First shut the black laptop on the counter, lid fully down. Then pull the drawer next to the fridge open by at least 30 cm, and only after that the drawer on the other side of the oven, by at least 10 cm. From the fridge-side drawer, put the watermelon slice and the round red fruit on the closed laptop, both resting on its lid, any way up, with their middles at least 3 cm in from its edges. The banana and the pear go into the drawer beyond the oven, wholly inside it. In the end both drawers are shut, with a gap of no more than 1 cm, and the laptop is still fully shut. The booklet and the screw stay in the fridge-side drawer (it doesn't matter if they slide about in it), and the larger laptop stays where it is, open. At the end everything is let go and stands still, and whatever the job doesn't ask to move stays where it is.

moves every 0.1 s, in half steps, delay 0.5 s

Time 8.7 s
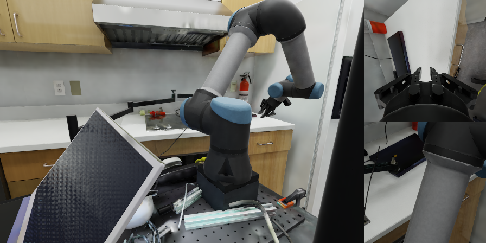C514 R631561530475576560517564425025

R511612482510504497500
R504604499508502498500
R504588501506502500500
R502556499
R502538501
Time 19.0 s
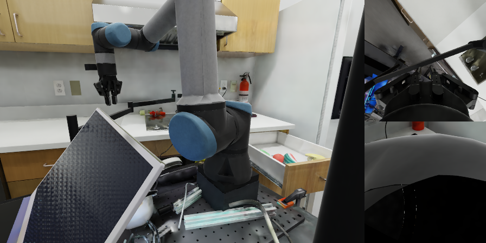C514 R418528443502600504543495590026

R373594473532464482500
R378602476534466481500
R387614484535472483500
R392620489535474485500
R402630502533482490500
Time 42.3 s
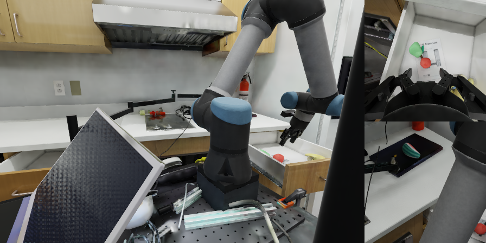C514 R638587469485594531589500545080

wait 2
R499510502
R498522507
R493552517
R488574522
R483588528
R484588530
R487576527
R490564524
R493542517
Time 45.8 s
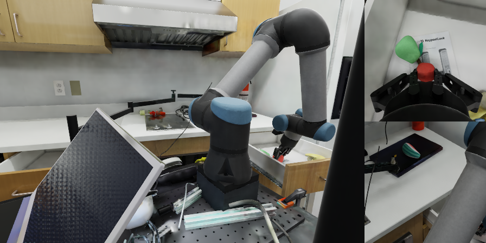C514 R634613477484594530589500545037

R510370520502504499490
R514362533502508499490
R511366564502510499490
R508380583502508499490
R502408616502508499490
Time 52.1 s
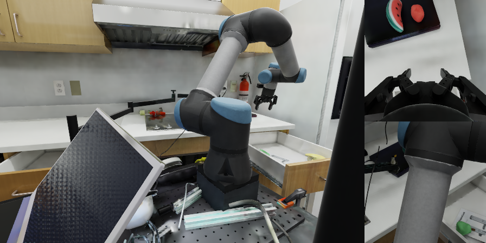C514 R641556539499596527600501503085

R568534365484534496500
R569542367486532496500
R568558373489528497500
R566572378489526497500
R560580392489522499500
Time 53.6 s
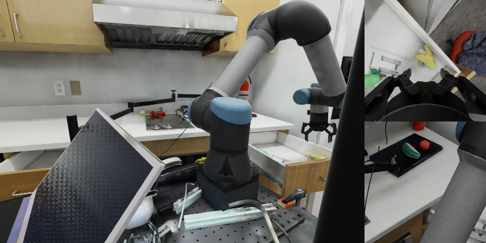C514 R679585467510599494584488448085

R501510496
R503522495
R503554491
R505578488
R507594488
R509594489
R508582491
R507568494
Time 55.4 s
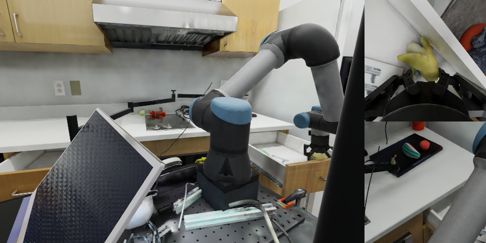C514 R682613463510599493584488446063

hold
hold
hold
hold
hold
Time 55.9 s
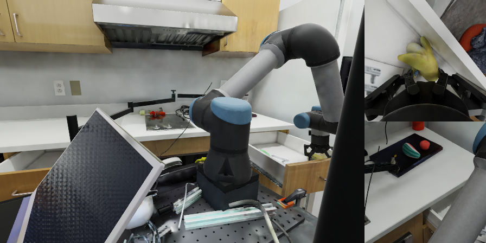C514 R683613463510599494584488446063

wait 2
R500486500
R500472500
R499434502
R499408504
R492382507501498502490
R486378508501496502490
R469366514503492503490
R456358520504488505490
R427364520504482507490
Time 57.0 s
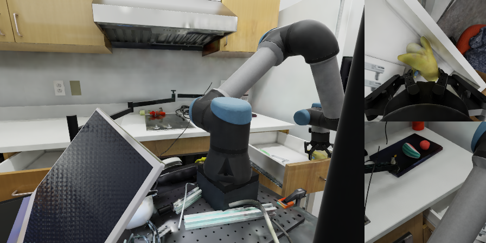C514 R682607463510599493584488446063

R407376517502478506490
R378400512501474504490
R367414509501472504490
R354434506503470503490
R353442504502470501490
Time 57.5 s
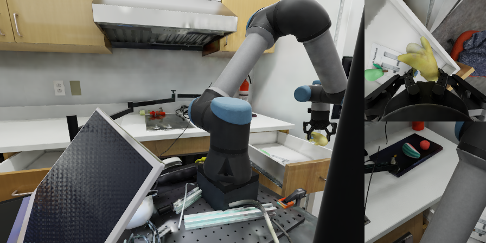C514 R674576466506600496587492452063

R349452504500470500490
R348456502500470500490
R346460502501470502490
R346460502501470502490
R346458502501470502490
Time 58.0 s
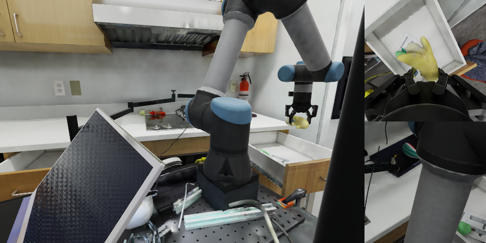C514 R644558468504600498596496472063

R346458502501470502490
R346460500501470502490
R346460502501470502490
R344462501500468500490
R346462500500468500490
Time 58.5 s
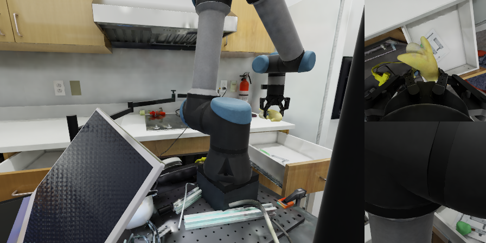C514 R609549468503600499600497495063

R344464497500468500490
R346462494501470502490
R343464493501470502490
R345466490501470502490
R344470488501470502490
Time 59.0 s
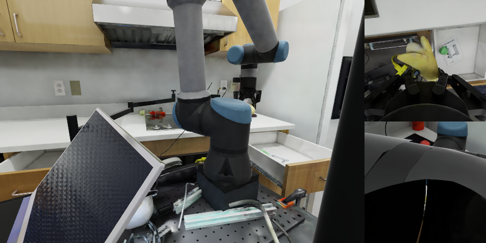C514 R574540469502600499598498519063

R345470484501470502490
R345470484500468500490
R344468482500468500490
R346470480500468500490
R345472478501470502490
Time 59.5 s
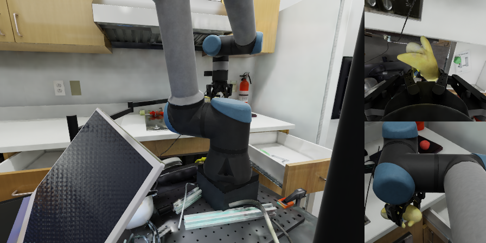C514 R539533467501600500591499542063

R346474475501468502490
R346476473501468502490
R347476471500468500490
R347478469500470500490
R345480465500470500490
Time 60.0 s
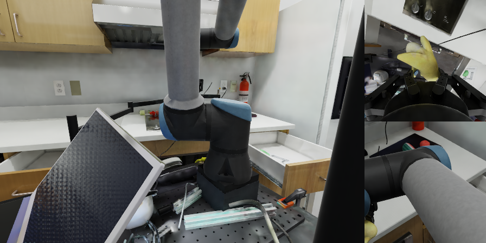C514 R507528463500600500579500561063

R345482463500468500490
R345486463502468499490
R345488463502468499490
R347494463502470499490
R345496463500468500490
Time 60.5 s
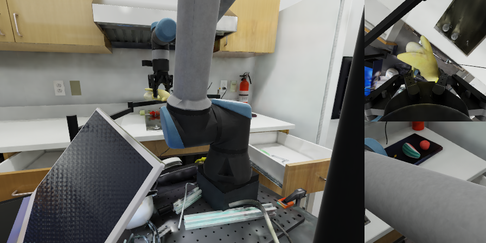C514 R472523456500600500562501578063

R345504463500468500490
R343508464502468499490
R345518465502470501490
R346522467502470501490
R347534469502470501490
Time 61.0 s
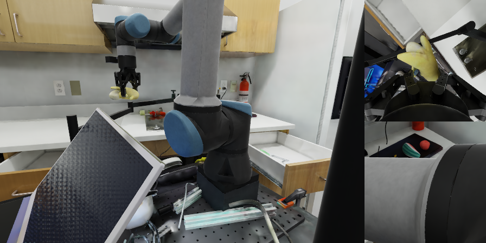C514 R437520447500600500541500591063

R347540469504470499490
R352554472504472499490
R357562474504472501490
R361576477504472501490
R364584478504474501490
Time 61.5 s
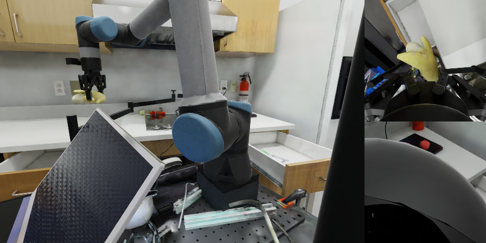C514 R399525437500600501515499599063

R368592479506476500490
R371594480506476500490
R378602482506478500490
R383608485506480500490
R405616489506486500490
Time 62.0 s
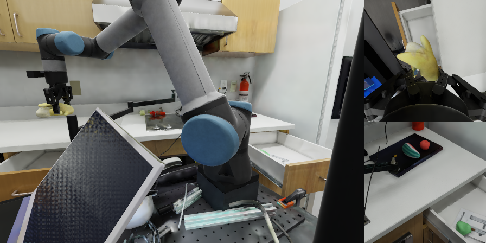C514 R370538432499600504495496600063

R422620492507490502490
R448606495504496501490
R463592496
R479560500
R485542500502500501490
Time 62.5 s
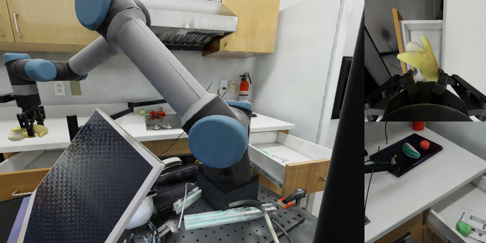C514 R341563427498600509478491597063

R492518500
R496510499
R500504500
R500504500
R500504500
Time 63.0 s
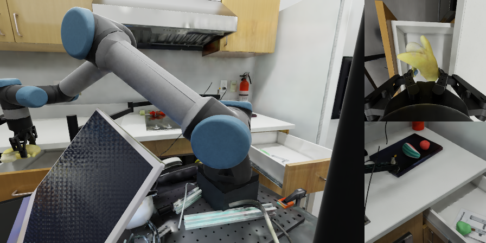C514 R333581427498599511476489596063

R500504500
hold
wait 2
R498514501
R498528501
R499562502
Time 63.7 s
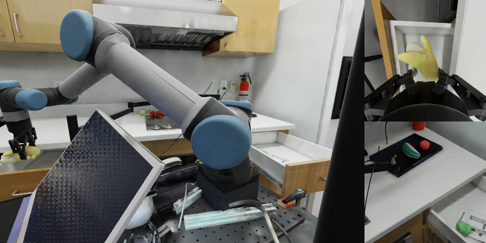C514 R333582427497599512476488596063

R499586502
R499608502
R501610504
R501594504
R501574504
R499546504
R499534504
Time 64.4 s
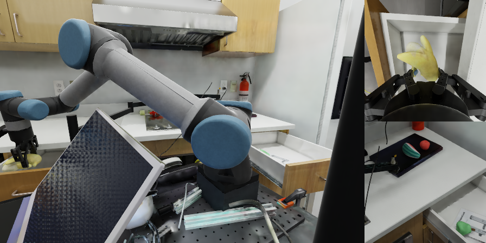C514 R332596427497599512476488596063

R499514504500500500522
R499506504500500500522
R499500504500500500522
R499500502500500500516
hold
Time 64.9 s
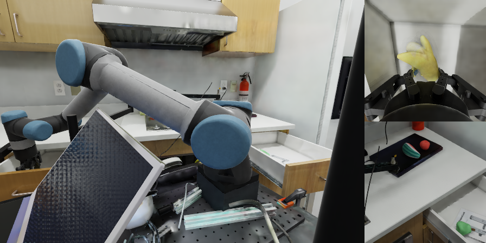C514 R333612427497599512476488596063

hold
hold
hold
hold
hold
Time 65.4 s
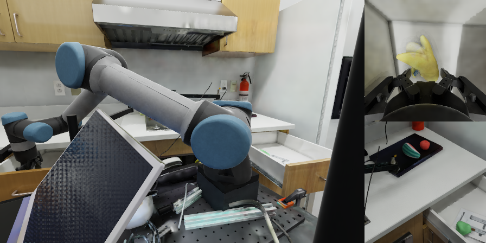C514 R332613427497599512476488596085

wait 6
R502486499
R501474498
R502438493
R503410491
R511380488498500501500
R518372490
R529354491494502500500
R536344493494504500500
R556342500494508500500
R571350506494514500500
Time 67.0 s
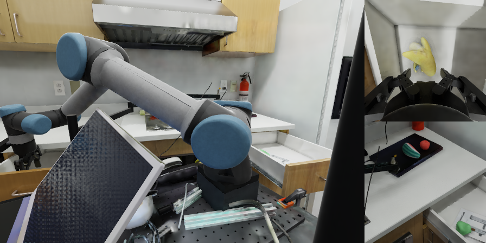C514 R333603426498599511476488596085

R596364513494520502500
R606372518494526502500
R621388522496530501500
R625394525496534501500
R633408527496536501500
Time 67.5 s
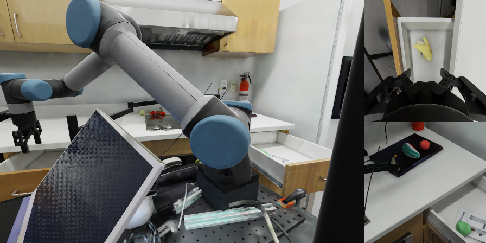C514 R344569426499600507480493598085

R636412528496536501500
R641424531496538501500
R645432532498538501500
R650448534498540501500
R653456536498540501500
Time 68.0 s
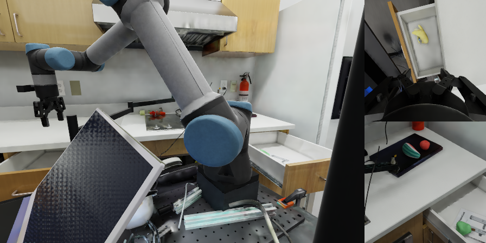C514 R367547430500600503500497600085

R653468537499542502500
R655474535501542502500
R655484535501542502500
R655488537500542500500
R656494539500542500500
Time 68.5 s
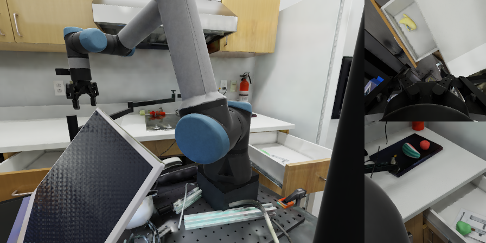C514 R402532439501600500533499594085

R656498539500544500500
R655504537501544502500
R655508537501544502500
R655512537501542502500
R653514537500544500500
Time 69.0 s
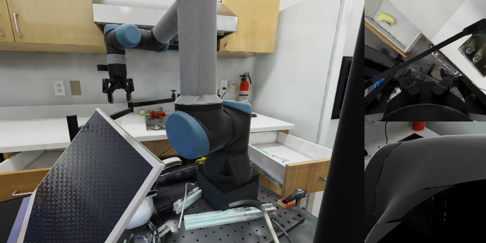C514 R437528448501600500562500579085

R653516536500546500500
R652518534502548499500
R654520533502548499500
R654520533502550499500
R653524531500554500500
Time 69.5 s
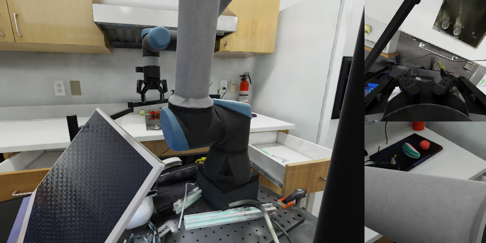C514 R472531457500600499585501553085

R653526529500556500500
R650530528500558500500
R650530528502560499500
R645534525502562499500
R642534522500564500500
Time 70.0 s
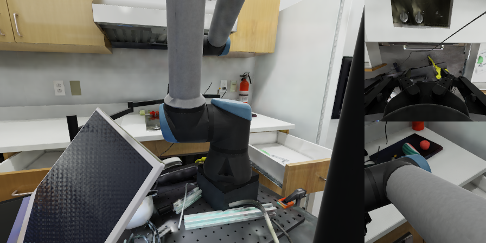C514 R507535466500600500599500517085

R633538519500564500500
R629538518500564500500
R624538517500562500500
R621538514500562500500
R621540514500564500500
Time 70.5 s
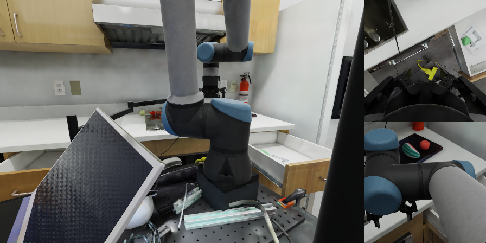C514 R541542472500600500595500470085

R622542516502564499500
R627550518500564500500
R631556519502562499500
R634568520500558500500
R634576520502554499500
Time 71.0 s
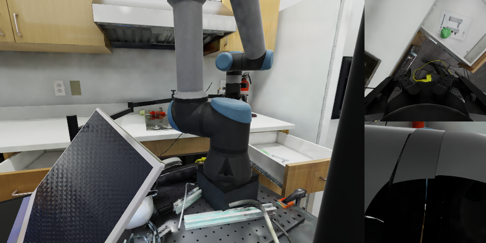C514 R567550476500600500573500432085

R615590522500536500500
R598598521500522500500
R570590519500506500500
R555576515
R534548511
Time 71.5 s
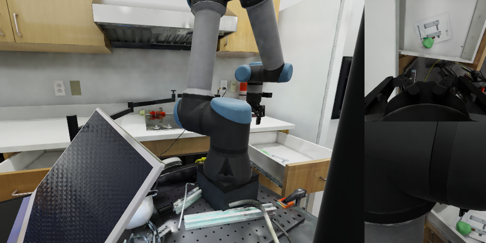C514 R596563480500600500533500406085

R523532508
R511512503
R504504501
hold
hold
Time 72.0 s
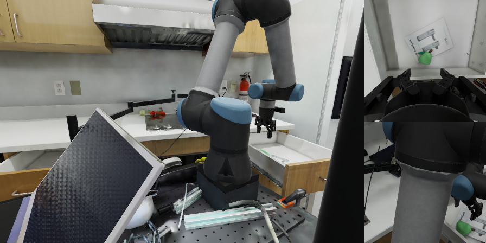C514 R615584484499600500520500402085

hold
R501510502
R502520501
R502554499
R502576499
R499594498
R499592498
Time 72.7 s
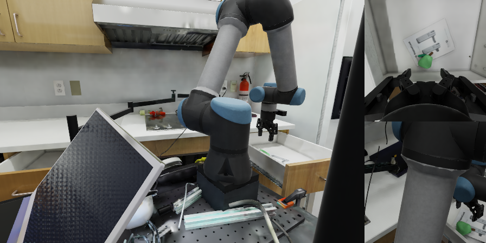C514 R617586484500600500520500402085

R499580498
R499570498
R500548500
R500534500
R500514500499500498460
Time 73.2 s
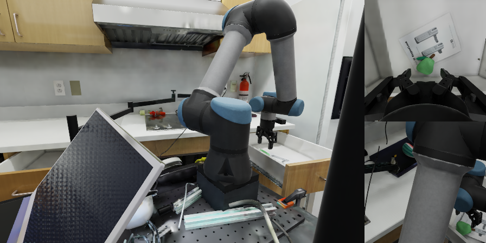C514 R618599485500600500520500402085

R498506501499500498460
R498500501500500500460
R498502501500500500460
R498502501500500500460
R498500501500500500460
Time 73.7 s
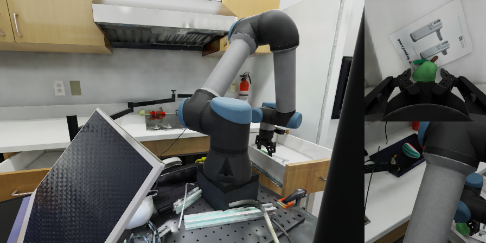C514 R618612484500600500520500402084

R498500499501500502460
R498500501500500500460
hold
hold
hold
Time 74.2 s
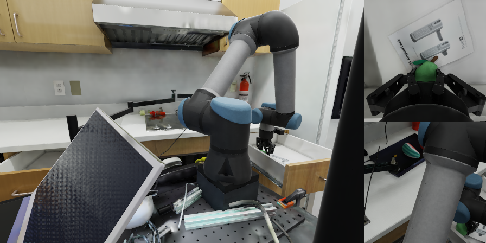C514 R618612484500600500520500402049

hold
hold
hold
hold
hold
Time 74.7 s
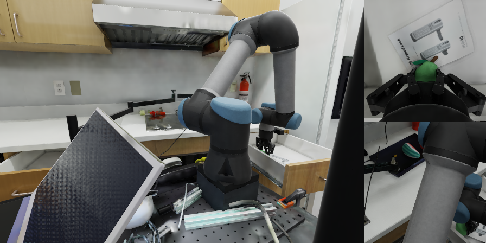C514 R617612485500600500520500402049

R499486498
R501472498
R501434498
R502408499
R495382497500498500490
R488376495500494500490
R470364492502488499490
R457356490502482499490
R427362486502468499490
R408374486500456500490
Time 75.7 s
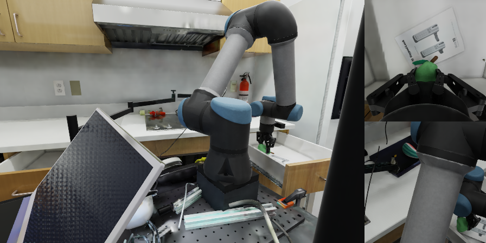C514 R617601484500600500520500402049

R382396483500444500490
R376406483500440500490
R367422481500438500490
R368430483502438499490
R368440483502436499490
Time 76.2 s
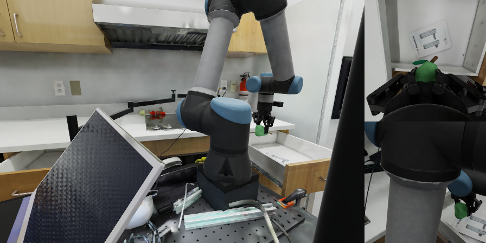C514 R607571481500600500534500406048

R370442483502436499490
R367444481499436498490
R365446482499436498490
R360448479500436500490
R358450478500436500490
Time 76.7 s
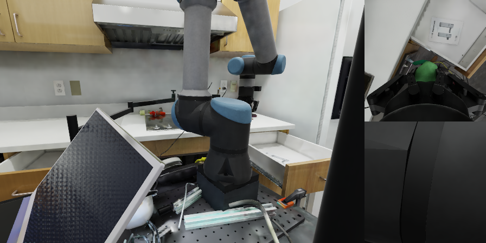C514 R579552477499600500573500432048

R352452473500438500490
R350454472500438500490
R349456470500440500490
R349456470502440499490
R349460470502442499490
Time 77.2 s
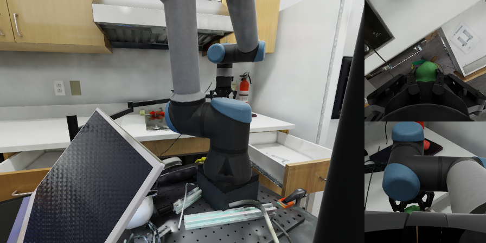C514 R548540473500600500597500476048

R347462471502442499490
R347466469500446500490
R346470467500446500490
R345474465500450500490
R345476463502450499490
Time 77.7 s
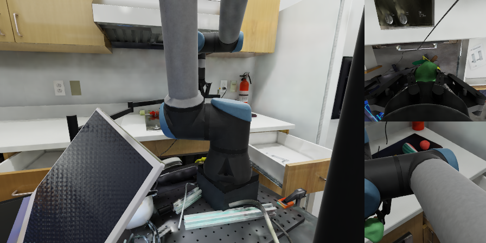C514 R511530465500600500596500528048

R345478463500452500490
R344480461500452500490
R345484463500452500490
R344488461500452500490
R345494463500452500490
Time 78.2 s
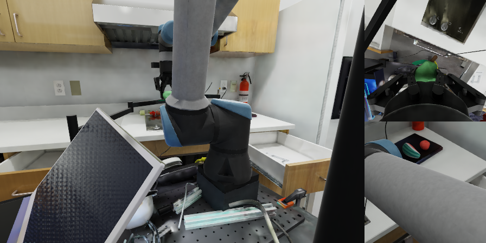C514 R476524457500600500577500564048

R342498462500454500490
R342506462502452499490
R341510464502452499490
R343520466501452498490
R344526467499452498490
